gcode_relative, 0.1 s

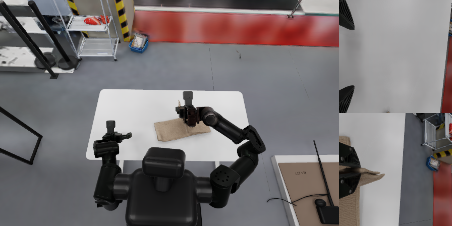R 512 -76 282, 64 20 -74, 19 -98 -10, 9. L 424 301 60, 63 -20 -75, -9 -98 18, 95. Camera -110 -16 1332, 48 0 -87, 4 -100 2

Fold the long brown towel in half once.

T1 G91 G1 X-4.4 Y16.0 Z-16.5 A-1.1 B-0.1 C0.5 S0.0
